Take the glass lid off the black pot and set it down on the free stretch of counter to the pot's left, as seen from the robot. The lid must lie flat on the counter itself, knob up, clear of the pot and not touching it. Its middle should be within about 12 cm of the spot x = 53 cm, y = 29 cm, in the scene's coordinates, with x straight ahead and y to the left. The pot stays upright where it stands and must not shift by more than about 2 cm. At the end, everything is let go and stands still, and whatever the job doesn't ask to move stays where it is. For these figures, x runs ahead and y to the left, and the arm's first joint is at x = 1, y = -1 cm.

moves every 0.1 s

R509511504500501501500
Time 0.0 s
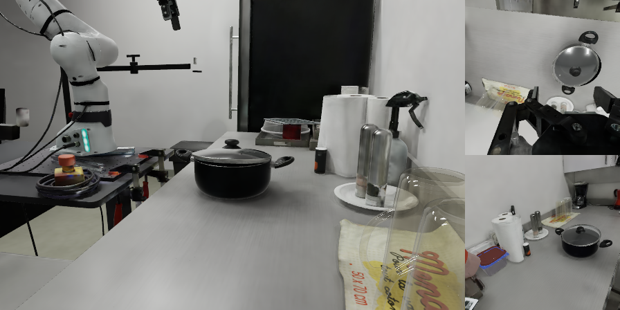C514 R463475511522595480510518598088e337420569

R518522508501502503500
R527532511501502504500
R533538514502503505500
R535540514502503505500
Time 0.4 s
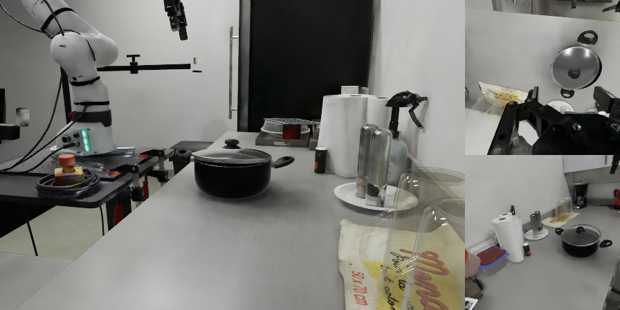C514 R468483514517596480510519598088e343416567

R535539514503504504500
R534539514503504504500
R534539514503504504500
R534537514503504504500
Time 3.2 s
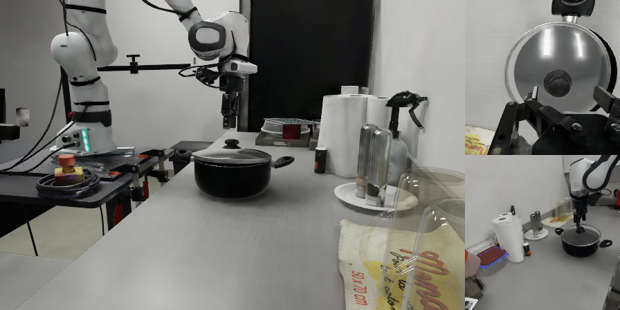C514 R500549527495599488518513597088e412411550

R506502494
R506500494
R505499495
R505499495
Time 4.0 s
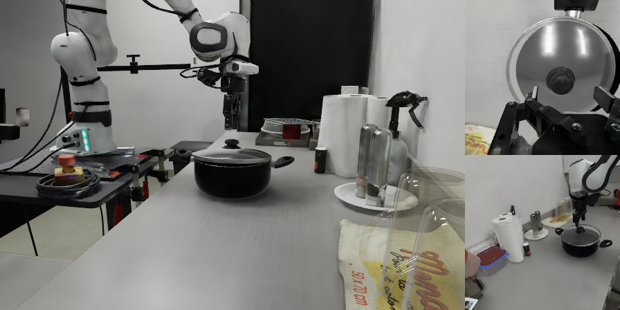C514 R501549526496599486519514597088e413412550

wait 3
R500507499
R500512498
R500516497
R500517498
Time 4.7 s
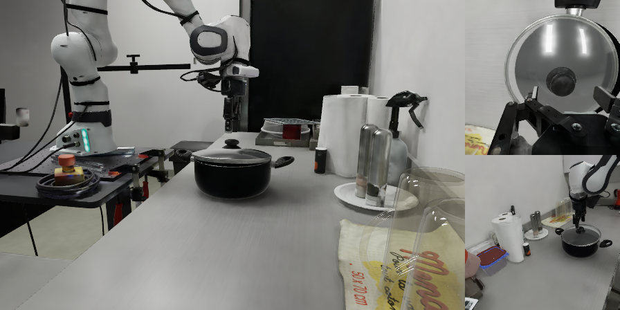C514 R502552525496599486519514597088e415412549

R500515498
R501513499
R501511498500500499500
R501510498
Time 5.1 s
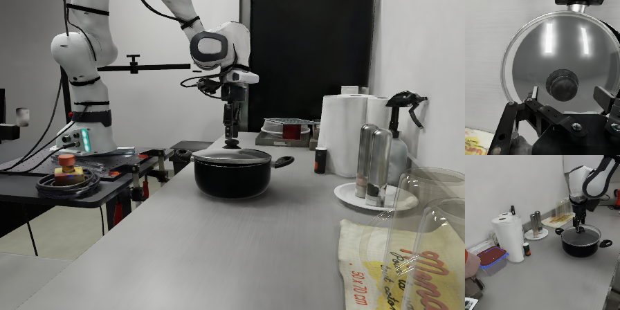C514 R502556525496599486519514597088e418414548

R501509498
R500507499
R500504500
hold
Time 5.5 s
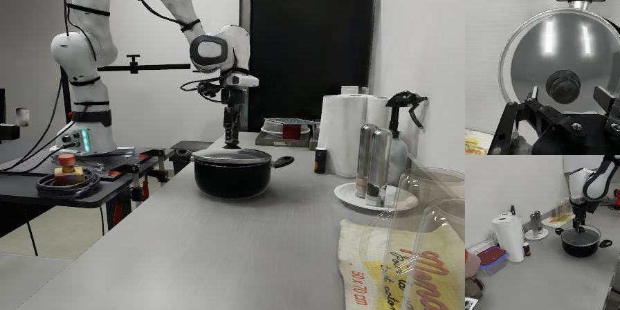C514 R502558525497599486519514597088e419415548

hold
hold
hold
R499500500500500500460
R499500500500500500460
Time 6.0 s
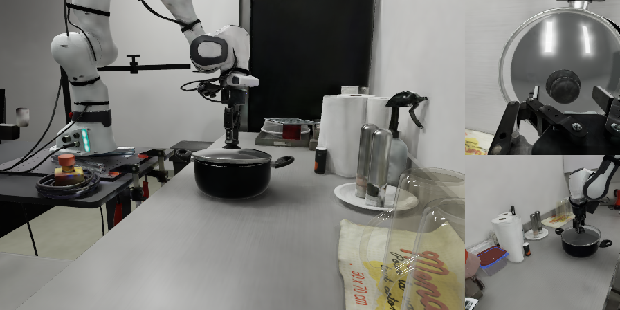C514 R502558525497599486519514597080e419415548

R499499500500500500460
R499499500500500500460
R499499500500500500460
R499499500500500500460
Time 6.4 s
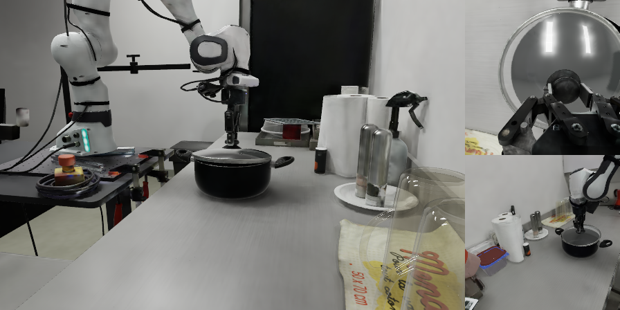C514 R502558525497599486519514597047e419415548

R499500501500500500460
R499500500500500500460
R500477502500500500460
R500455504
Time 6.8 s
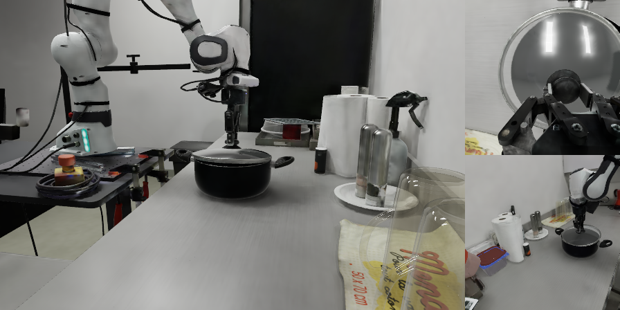C514 R502558525497599486519514597047e419414548

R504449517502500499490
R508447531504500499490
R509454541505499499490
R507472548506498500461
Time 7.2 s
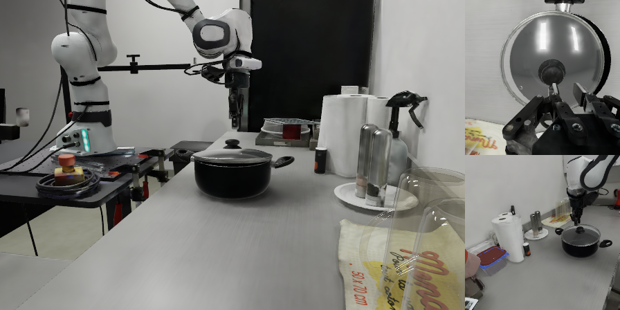C514 R506545532499599487520513597028e412411551

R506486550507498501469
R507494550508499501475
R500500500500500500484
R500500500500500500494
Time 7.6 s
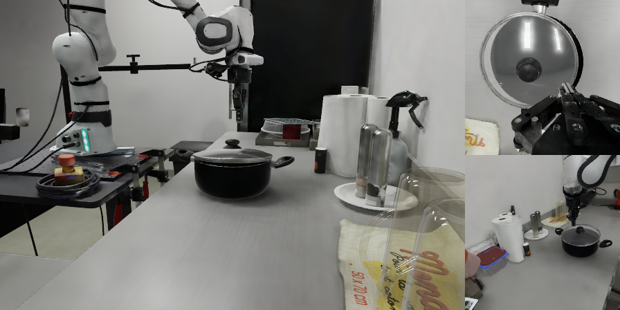C514 R508543542501600491519509598000e411410554

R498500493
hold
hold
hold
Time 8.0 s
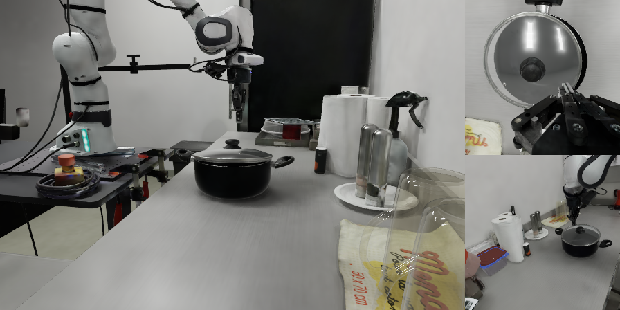C514 R508543540501600490519510598000e411410553

R495504488499500500540
R491506479498500500540
R488508472497500500540
R489508476498500500540
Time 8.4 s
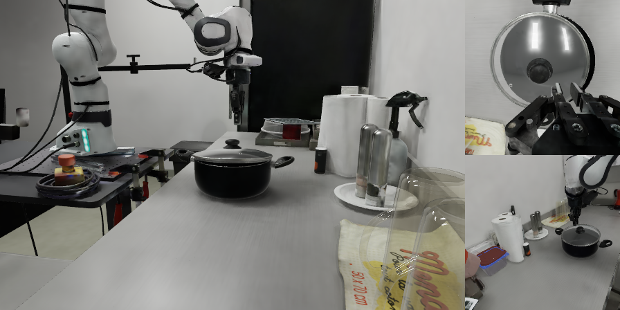C514 R506544536500599488519512597027e411410552

R490509480499500500540
R491509484499499500540
R492510485499498500540
R493510486499498500536
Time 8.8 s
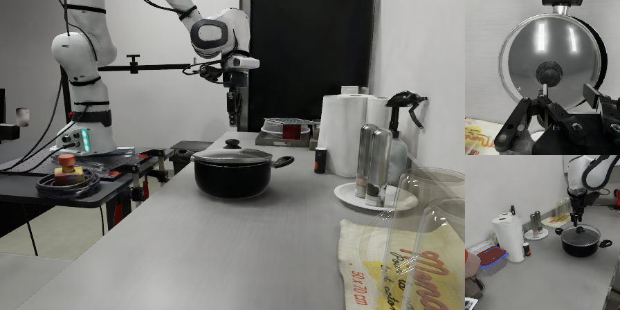C514 R504546531500599487520513597065e411411551

R493509487500498500527
R494508488500498500517
R494508489500498500507
R494507489
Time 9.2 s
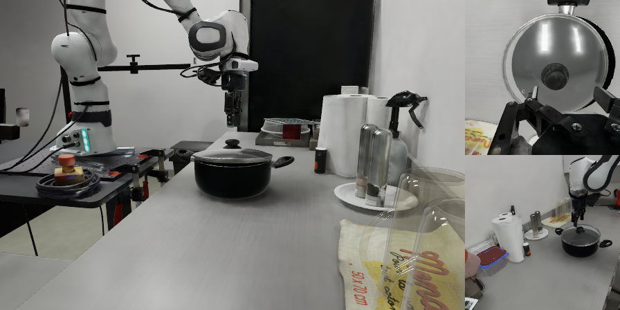C514 R503548528500599486521513597088e412411551

R495507490
R496505492
R497504495
R497503496
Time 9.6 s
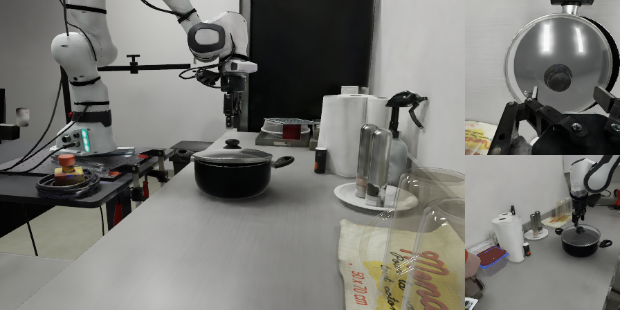C514 R503549527500599486521513597088e412411550

R497503497
R497503497
R497502497
R498502498
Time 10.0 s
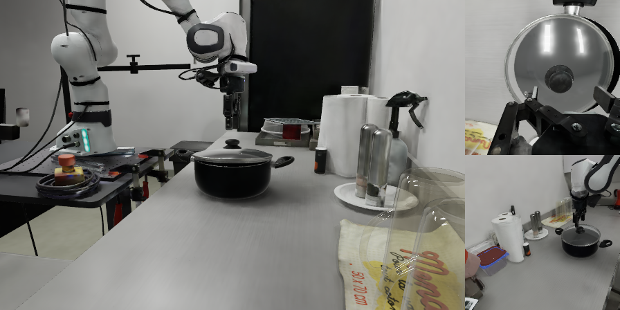C514 R502549526500599486519513597088e412411550

hold
hold
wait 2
R500507499
R500513498
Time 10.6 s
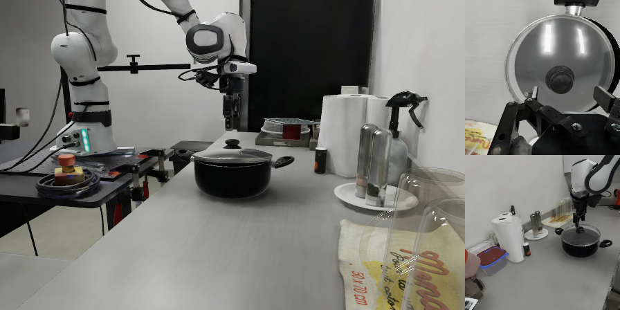C514 R502550526501599486518513597088e412411550

R500518498
R500518498
R501516498
R502513498
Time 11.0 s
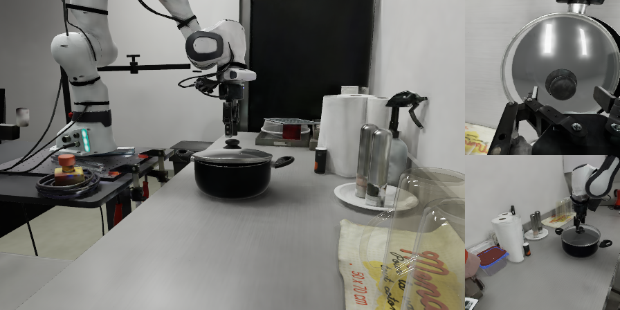C514 R502555526501599487517513598088e416413549

R502511498
R502510498
R502510498
R503508498
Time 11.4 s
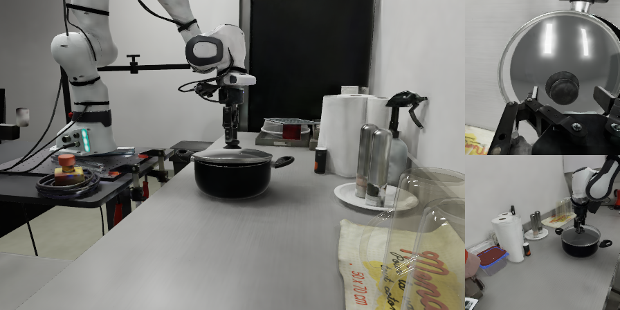C514 R501558525501599487516513598088e418414548

R503505499499503500500
R503502499499503500500
R504500499499503499500
R504499499499503499500
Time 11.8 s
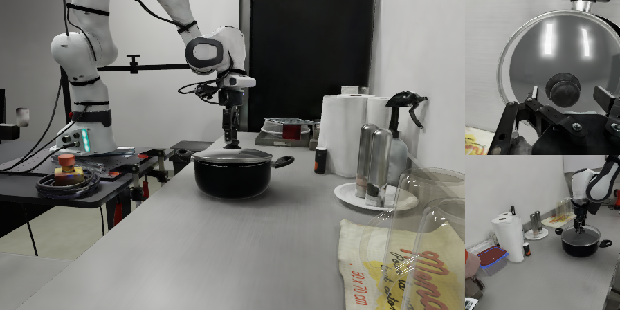C514 R501559525501599487517513598088e418414548

R503499499499503500500
R503500500
R503500500
R502500500
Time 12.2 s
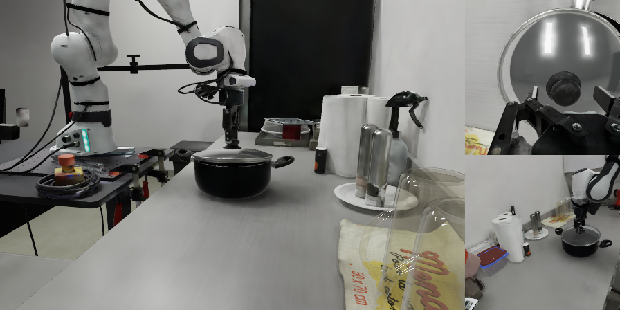C514 R502559525501599486519513597088e419414548

hold
hold
hold
hold
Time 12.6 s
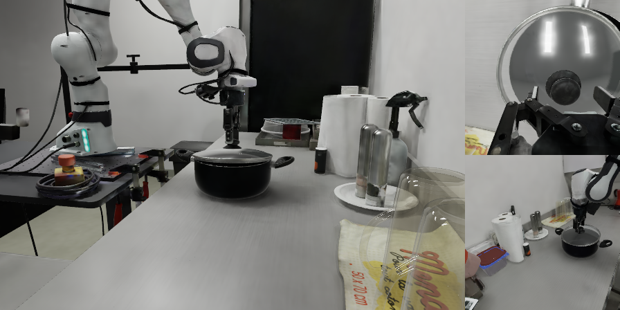C514 R502559525501599486519514597088e419415548

hold
hold
hold
hold
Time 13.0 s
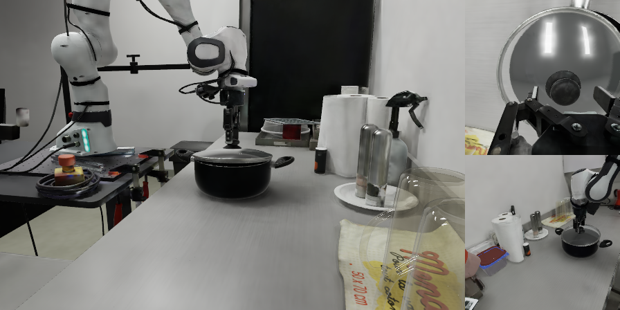C514 R502559525500599486519514597088e419415548

hold
hold
R500499501501500499460
R500499501501500499460
R500499501501500499460
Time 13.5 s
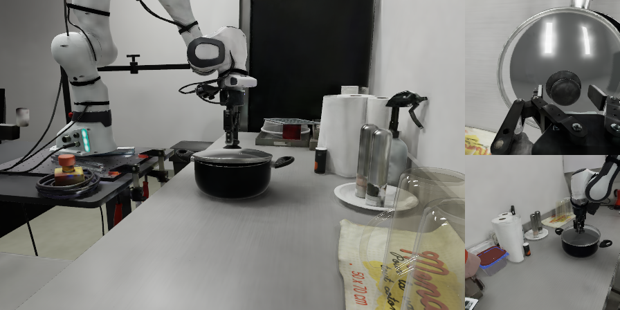C514 R502559525500599486519514597069e419415548

R500499501501500499460
R500499501501500499460
R500499501501500499460
R500499501501500499460
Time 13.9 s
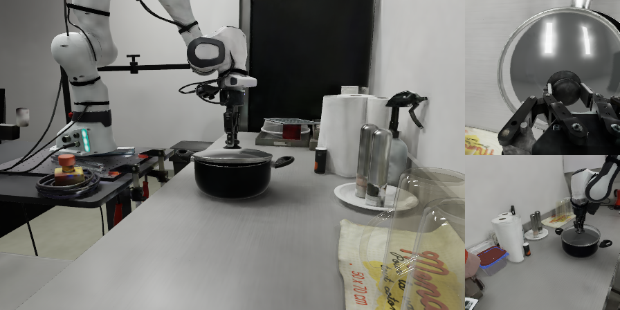C514 R502559525500599486519514597047e419415548

R500499501501500499460
R500499501501500499460
hold
hold
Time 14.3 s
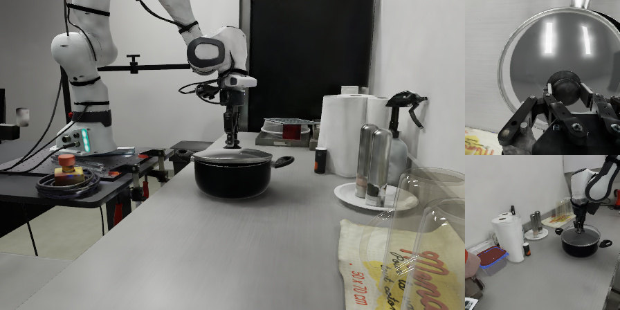C514 R502559525500599486519513597047e419415548

hold
hold
hold
hold
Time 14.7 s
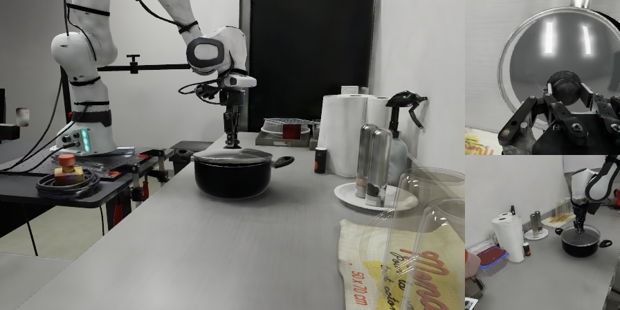C514 R502559525501599487520513597047e419415548

hold
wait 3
R499494501
R499489501
R499477500
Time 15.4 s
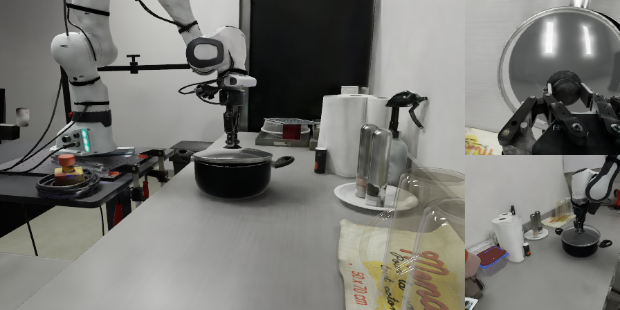C514 R503559525501599487519512597047e418414548

R499466499
R502451510501500501490
R505441523503500502490
R508451536504500502490
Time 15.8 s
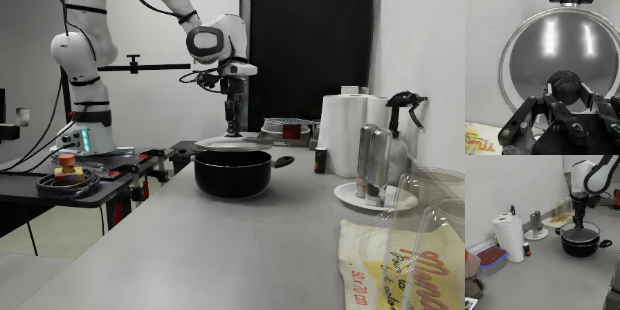C514 R504549529502599490519510598047e412411550

R512465543504500502490
R514480546504500502490
R512491535503501502490
R513495534503502503490
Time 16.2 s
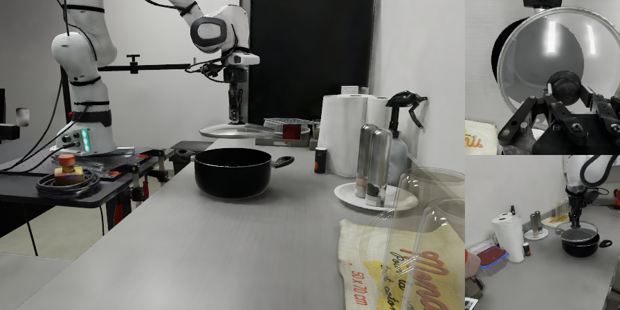C514 R506543542502600494516505598047e408410554

R515495535503503503490
R519495541504503503490
R519496534503503502490
R520497537503503502490
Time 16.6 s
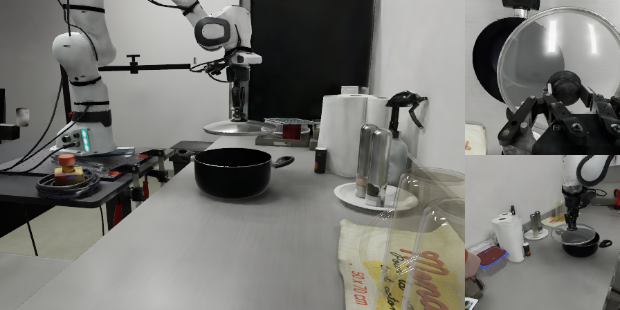C514 R508542553502600498516501599047e409410555

R520498538502503503490
R522498543502504503490
R520498536501504503490
R520499538501504503490
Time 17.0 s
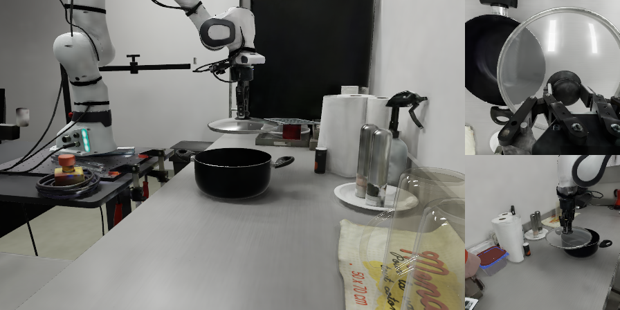C514 R511542565502600501516499599047e412411557

R520499539500504503490
R522499544500503503490
R520499536499503503490
R520500537499503503490
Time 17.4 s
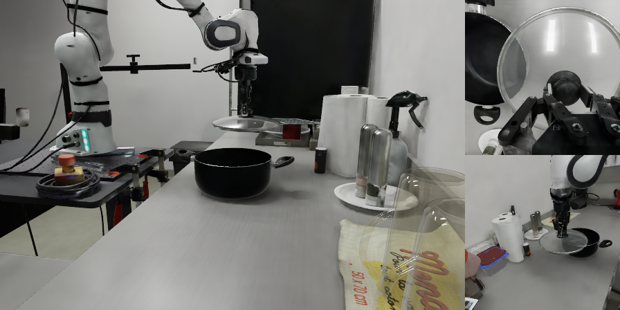C514 R514542577502600502516498599047e415412559

R521501538499503502490
R523502542498503502490
R520502534498503502490
R520508534497503503490
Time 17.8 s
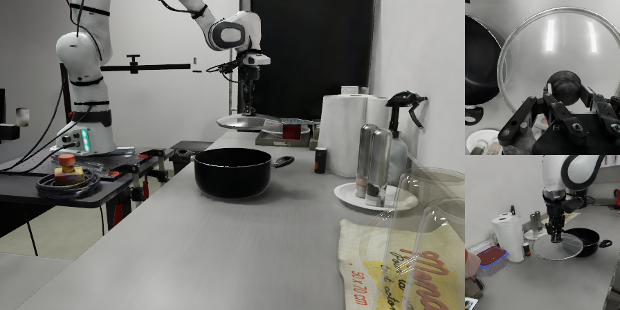C514 R517543588502600503516496599047e419414561

R521514533497503503490
R522520536497503502490
R520518529497503502490
R519525525497503502490
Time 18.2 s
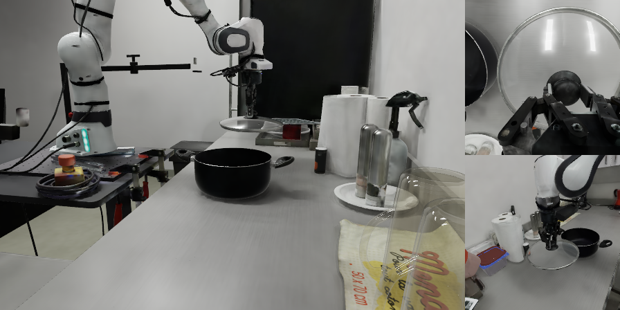C514 R519547598500600504517496599047e425417563

R520532522496503501490
R521539522496503500490
R520534518497503500490
R518539513497502500490
